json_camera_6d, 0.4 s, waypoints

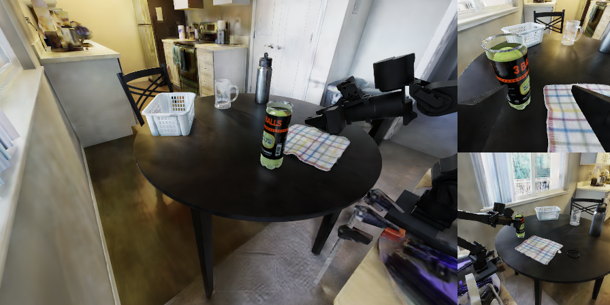R 254 -105 559, -70 2 71, 64 -41 64, 86. Camera 410, 0 -83 -56
{"arm": {"position": [0.254, -0.105, 0.559], "rotation": [-0.306, -0.910, -0.280, 0.645, -0.414, 0.643], "gripper": 0.086}}

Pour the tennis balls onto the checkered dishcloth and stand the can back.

{"arm": {"position": [0.231, -0.039, 0.558], "rotation": [-0.217, -0.885, -0.412, 0.539, -0.460, 0.705], "gripper": 0.086}}
